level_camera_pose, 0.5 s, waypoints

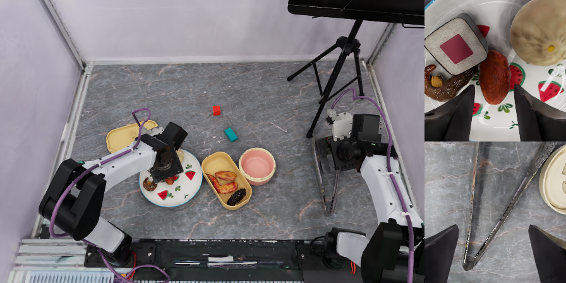R 343 871 418, -5 87 50, 98 -7 21, 84. L -171 939 413, -14 94 32, 92 0 39, 44. Camera 969, -3 87 49, 100 3 0
R586718354495587550598493521084 L457735353486594532592500539044

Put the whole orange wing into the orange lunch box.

L458735353487594532593500537043
